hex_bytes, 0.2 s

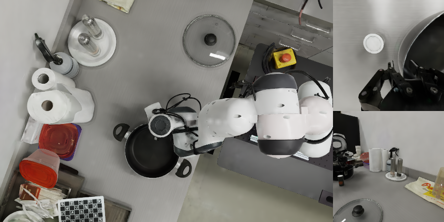R -22 1409 0, 0 100 0, -33 0 -94, 41. Camera 1487, 0 100 4, 100 0 0

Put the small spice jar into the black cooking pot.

8048027A6800800800805
